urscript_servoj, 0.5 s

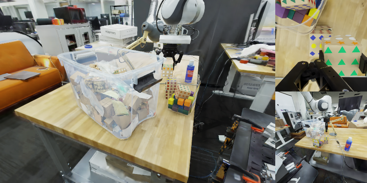R joints -9 19 -6 -118 6 138 38, 569 -148 181, 1 3 -100, 86 51 2, 56. Camera 241 499 433, 56 -66 -49, -77 -64 -2
servoj([-0.1587, 0.3399, -0.1084, -2.0671, 0.1114, 2.4005, 0.6627])
rq_move(92)

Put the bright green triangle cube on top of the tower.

servoj([-0.1596, 0.3337, -0.1162, -2.0579, 0.0659, 2.3888, 0.7006])
rq_move(209)
